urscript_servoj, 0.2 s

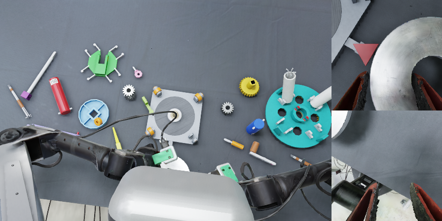R joints 11 136 -21 -32 -89 89, 160 -145 103, -6 23 -97, 38 -89 -24, 32. L joints -4 145 -37 54 77 -42, 248 45 59, 17 -46 -87, -90 -43 6, 45. Camera 159 23 1027, 26 3 -96, 10 -99 0
servoj([0.1883, 2.3686, -0.3624, -0.5561, -1.5585, 1.5514]) # right
rq_move(156) # right
servoj([-0.0701, 2.5385, -0.6496, 0.9453, 1.3510, -0.7260]) # left
rq_move(117) # left

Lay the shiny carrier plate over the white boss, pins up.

rq_move(155) # right
servoj([-0.1686, 2.5264, -0.6741, 0.8043, 1.2659, -0.7821]) # left
rq_move(163) # left
